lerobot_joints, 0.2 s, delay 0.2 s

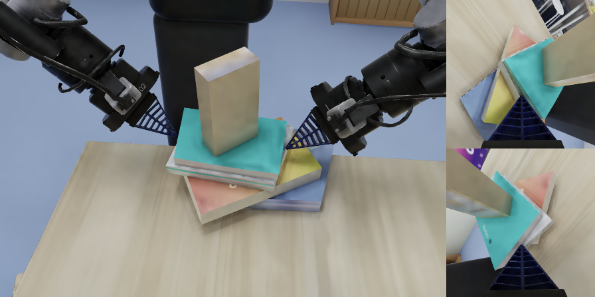R joints 16 -31 17 -127 -63 70 -106, 163 -51 90, 11 75 -65, 57 -58 -58, 0. L joints 17 35 2 -118 80 78 121, 185 153 97, 10 -75 -65, -57 -58 58, 0. Camera 694 79 571, -72 -6 -69, -8 100 0
{"right_j1.pos": 15.7, "right_j2.pos": -30.9, "right_j3.pos": 17.0, "right_j4.pos": -127.0, "right_j5.pos": -63.0, "right_j6.pos": 69.8, "right_j7.pos": -106.0, "right_grip.pos": 0, "left_j1.pos": 17.3, "left_j2.pos": 34.7, "left_j3.pos": 2.3, "left_j4.pos": -117.6, "left_j5.pos": 80.5, "left_j6.pos": 78.2, "left_j7.pos": 120.9, "left_grip.pos": 0}

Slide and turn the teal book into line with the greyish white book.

{"right_j1.pos": 16.7, "right_j2.pos": -30.5, "right_j3.pos": 17.3, "right_j4.pos": -127.8, "right_j5.pos": -62.8, "right_j6.pos": 69.3, "right_j7.pos": -106.1, "right_grip.pos": 0, "left_j1.pos": 16.8, "left_j2.pos": 34.7, "left_j3.pos": 2.1, "left_j4.pos": -117.1, "left_j5.pos": 81.2, "left_j6.pos": 78.5, "left_j7.pos": 121.6, "left_grip.pos": 0}
